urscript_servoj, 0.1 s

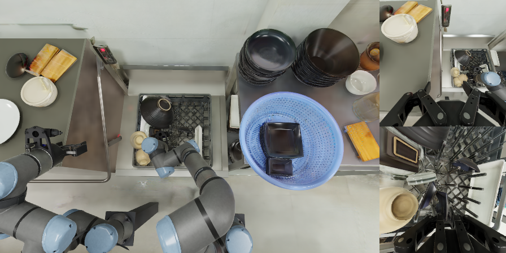R joints 120 -61 114 -138 -104 22, 412 29 109, 5 -25 -97, 14 -96 26, 19. L joints 72 -127 113 -102 -81 -17, 367 358 559, 47 2 -88, 2 -100 -1, 88. Camera 229 -89 1268, 29 1 -96, 2 -100 -1
servoj([2.0979, -1.0730, 1.9945, -2.4020, -1.8179, 0.3915]) # right
rq_move(199) # right
servoj([1.2574, -2.2248, 1.9700, -1.7753, -1.4068, -0.2992]) # left
rq_move(0) # left

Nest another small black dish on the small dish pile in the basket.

servoj([2.0811, -1.0274, 2.0258, -2.4888, -1.8131, 0.3663]) # right
